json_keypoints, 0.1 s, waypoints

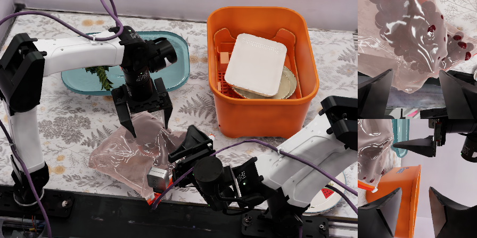R 112 -67 179, 79 60 -11, 8 8 99, 45. L 175 39 130, 8 -7 -99, 39 -91 10, 71. Camera -694 -139 1145, 66 8 -74, 12 -99 0
{"right": {"points": [16.9, -138.6, 192.1, 109.6, -69.1, 147.0, 114.5, -64.2, 211.6]}, "left": {"points": [165.2, 47.3, 249.6, 192.7, -2.9, 134.7, 157.0, 80.3, 125.9]}}

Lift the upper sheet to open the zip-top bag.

{"right": {"points": [17.2, -138.5, 191.6, 110.0, -69.1, 146.5, 115.1, -64.4, 211.1]}, "left": {"points": [158.8, 69.0, 241.1, 179.7, 27.2, 121.7, 150.5, 112.7, 120.8]}}
